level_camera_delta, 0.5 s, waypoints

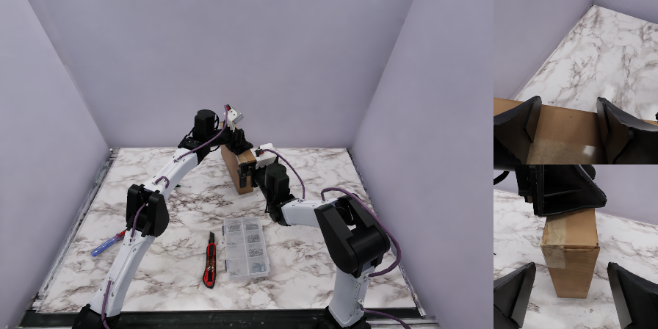R 29 642 611, -38 9 92, 92 1 38, 80. L 7 615 734, 86 18 48, 49 -2 -87, 60. Camera 816, 1 71 70, 100 -2 0

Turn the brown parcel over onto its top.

R483505539499500500501 L499509501499500500501
